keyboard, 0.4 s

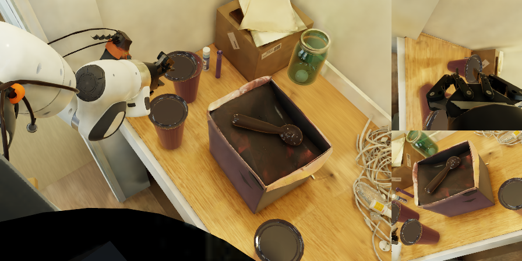R -84 801 633, 34 72 61, 57 -67 47, 48. Camera 958, 0 87 50, 100 0 0

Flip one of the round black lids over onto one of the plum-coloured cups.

> d8 r8 w6
